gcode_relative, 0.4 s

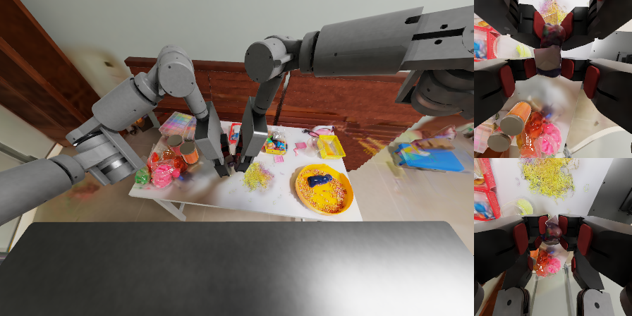R 513 -4 158, -1 21 -98, -100 0 0, 14. L 511 45 143, 0 -21 -98, -100 0 0, 29. Base. Head 0 55. Camera 138 2 738, 57 0 -82, 0 -100 0

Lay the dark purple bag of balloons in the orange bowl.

T1 G91 G1 X-1.6 Y0.5 Z-1.1 A0.0 B0.2 C-0.1 S0.0
T2 G91 G1 X-0.5 Y-1.2 Z0.3 A-0.1 B0.0 C-0.3 S17.7
